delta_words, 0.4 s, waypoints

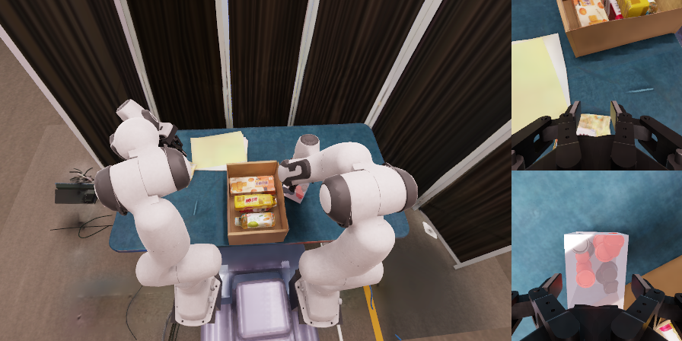R 220 1096 632, 0 100 0, -49 0 -87, 85. L -316 994 698, 48 87 -10, -20 0 -98, 38. Camera 1198, 2 84 54, 100 -2 0

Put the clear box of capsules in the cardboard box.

R right 1 down 29 away 1 tipaway 0 L tipaway 0 open 1
